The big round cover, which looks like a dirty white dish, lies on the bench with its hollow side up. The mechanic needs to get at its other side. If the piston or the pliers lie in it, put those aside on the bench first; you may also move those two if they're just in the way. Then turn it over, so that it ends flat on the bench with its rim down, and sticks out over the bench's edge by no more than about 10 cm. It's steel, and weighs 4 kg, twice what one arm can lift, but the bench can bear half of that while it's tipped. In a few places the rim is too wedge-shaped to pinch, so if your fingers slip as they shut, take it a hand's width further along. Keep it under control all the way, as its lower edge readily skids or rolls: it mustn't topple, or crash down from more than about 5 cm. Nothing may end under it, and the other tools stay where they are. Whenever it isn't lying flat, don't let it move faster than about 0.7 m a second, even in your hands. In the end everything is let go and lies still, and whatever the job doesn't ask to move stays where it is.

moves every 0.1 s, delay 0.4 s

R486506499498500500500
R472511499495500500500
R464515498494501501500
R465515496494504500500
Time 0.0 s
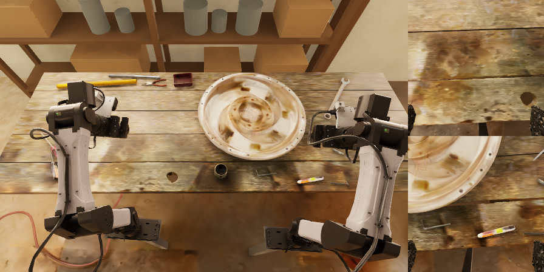C559 R602656342503588547600501491094 L424659356503590543600500493094

R468517495493507499500
R470516495493507499500
R470517496493507499500
R470520496492508498500
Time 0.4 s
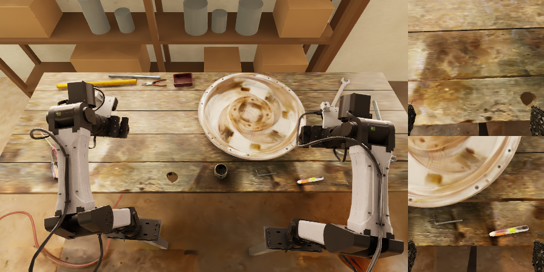C559 R591659343499590543600502497094 L424659356503590543600500493094

R471521496491507498500
R470521497491507498494
R470521496491508498494
R471520495492507497500
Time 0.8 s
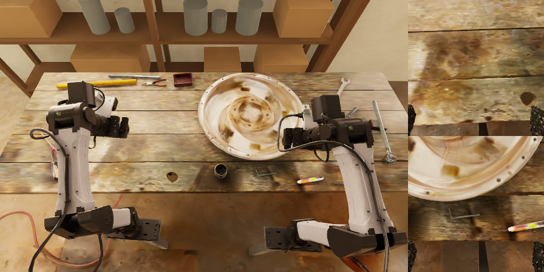C559 R579663343498592538600503497094 L424659356503590543600500493094

R470520495492507497500
R470520495492507497500
R472519496492507497500
R470518497493506497500
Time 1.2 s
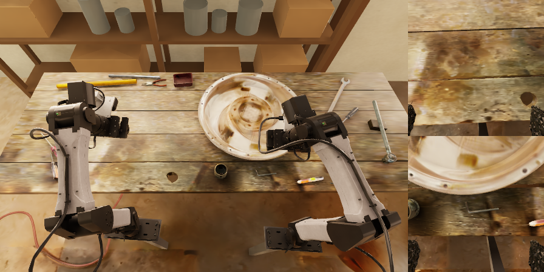C559 R566669343498595531600504496089 L424659356503590543600500493094

R468515498494506498500
R468512499495505498500
R467512500495505499500
R465513499494505499500
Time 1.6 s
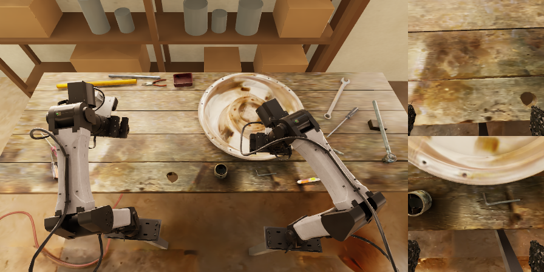C559 R554677341499598521600502495088 L424659356503590543600500493094

R466513498494504500500
R463515497493504500494
R464515496493504501494
R465514496493503501500
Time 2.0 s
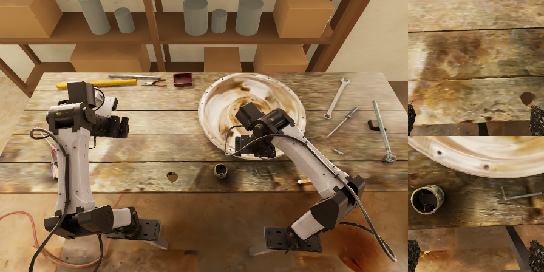C559 R543682342501599515600500493088 L424659356503590543600500493094

R475510495494503501500
R480509496495503501500
R483508496496503501500
R483509496496502501500
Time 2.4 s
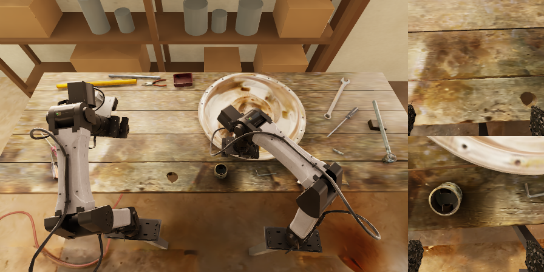C559 R531688342501600509600500492083 L424659356503590543600500493094

R484509496496501500500
R486508497496501500500
R487506498496502500500
R489505497497502500500
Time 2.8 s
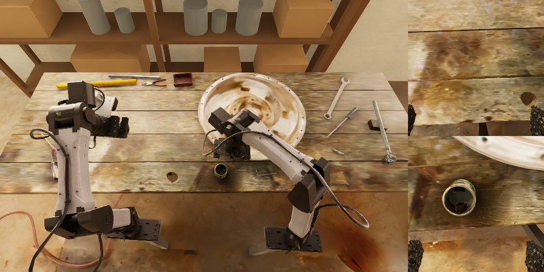C559 R525692342500600505600500491083 L424659356503590543600500493094

R490505496497501500500
R490505495497501500500
R491505496497501500500
R493504497497501500500
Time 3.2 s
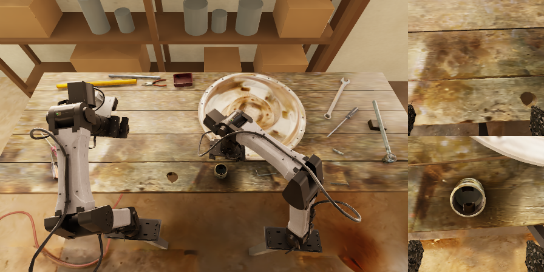C559 R522695342500600503600500490083 L424659356503590543600500493094

R495502497
R496500497
R496499497
R497499497
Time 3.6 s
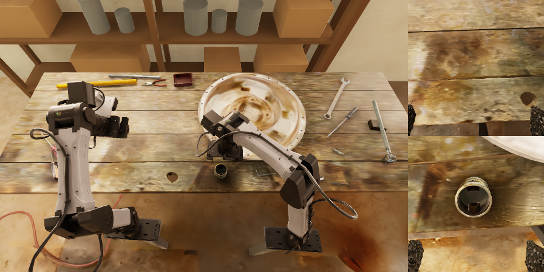C559 R520696342500600501600500490083 L424659356503590543600500493094

R498500496
R501501495
R502501495
R503500496
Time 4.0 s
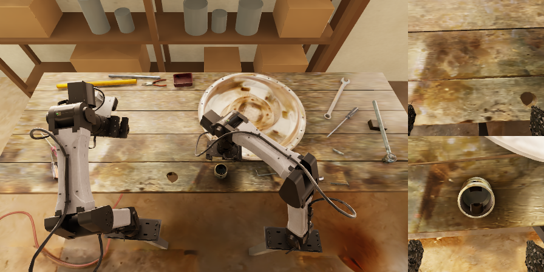C559 R519696342499600501599501490083 L424659356503590543600500493094

R503500497
R503500498
R502500499
hold
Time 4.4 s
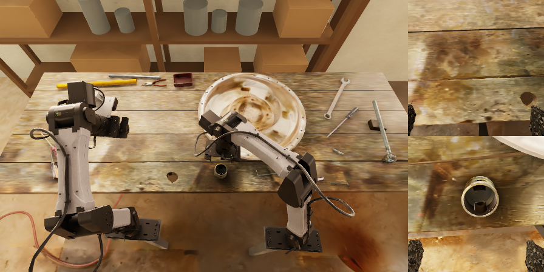C559 R518696342499600501599501489083 L424659356503590543600500493094

hold
hold
hold
R501513501
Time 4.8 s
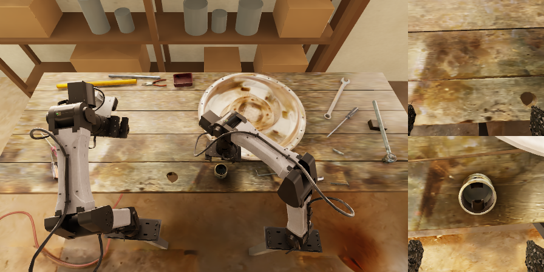C559 R518696341500600499599500489083 L424659356503590543600500493094

R502527501
R503540501
R501544503
R497541507504500504500
R496539509505500505500
R495539510505500505500
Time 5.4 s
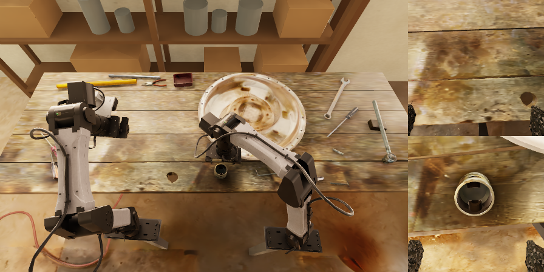C559 R520701340502600497599498489083 L424659356503590543600500493094

R494539510505500505500
R494534509504499505500
R495532508503499504500
R496523507503500503500
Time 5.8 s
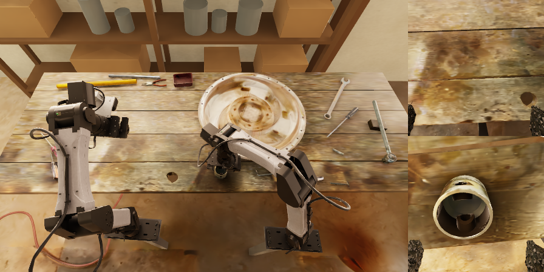C559 R521714339504600495599496489083 L424659356503590543600500493094

R497515506503500503500
R499510505502500502460
R500508504501500501460
R501507503501499501460
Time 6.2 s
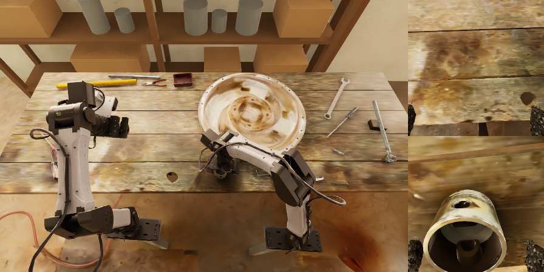C559 R520723340502600497599498489083 L424659356503590543600500493094

R502507502501499501460
R502507502501500501460
R502507501501499500460
R502500500
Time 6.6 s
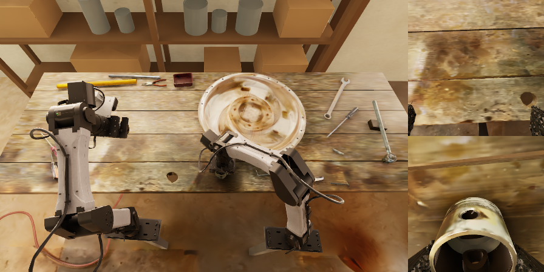C559 R519724340500600499599500489054 L424659356503590543600500493094

R502492500
R502475500
R501458501
R500438502
R501426502
R504440499
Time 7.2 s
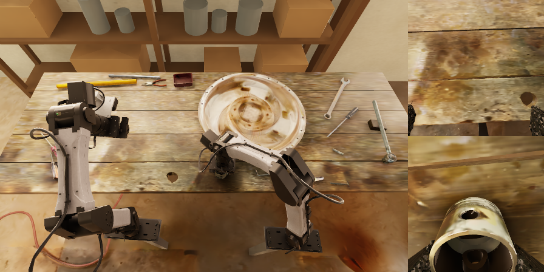C559 R520724340500600499599500489054 L424659356503590543600500493094

R509459494
R512475491
R509478494
R506478497
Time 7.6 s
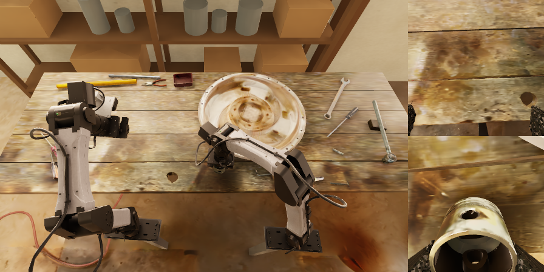C559 R517712343499600500599501489054 L424659356503590543600500493094

R504479500503499502490
R501483502503499502490
R500490503
R500499503
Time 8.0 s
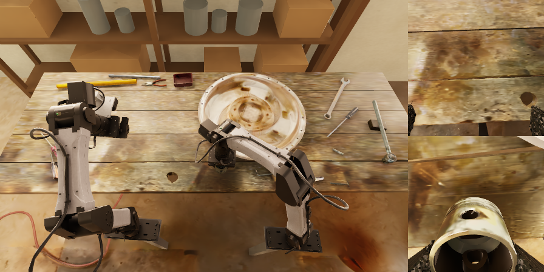C559 R519709341502600497599498489054 L424659356503590543600500493094

R501503502
R501503502
R501503502
R501503502
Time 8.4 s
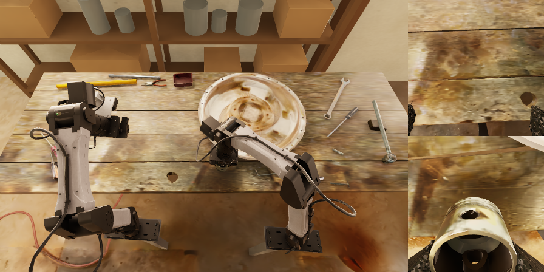C559 R519703340499600499600501490054 L424659356503590543600500493094

R501503502
R500503501
R500503501
R500503501
R499503501
R514500503
R528497505500501500490
R539495506
R544493505501501501490
R542491505
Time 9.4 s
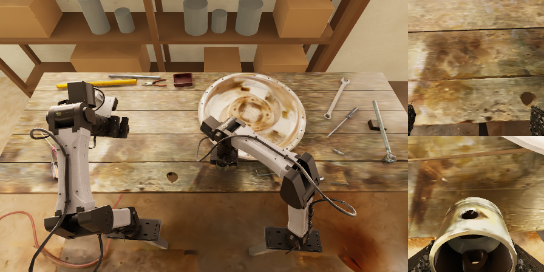C559 R520703341500600499600500490054 L424659356503590543600500493094

R541494504502499502490
R540497506
R540500506
R539500507502498502490
